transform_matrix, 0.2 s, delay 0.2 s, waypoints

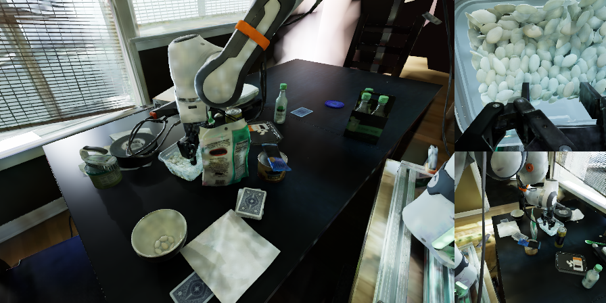R 598 95 41, 0 0 -100, 0 -100 0, 58. Camera 185 486 467, 50 -64 -58, -80 -59 -3
matrix: 1.000 0.004 -0.003 0.598 0.004 -1.000 -0.002 0.095 -0.003 0.002 -1.000 0.041; gripper: 0.058

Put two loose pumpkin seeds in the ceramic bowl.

matrix: 1.000 -0.019 -0.004 0.597 -0.019 -1.000 -0.003 0.097 -0.004 0.003 -1.000 0.037
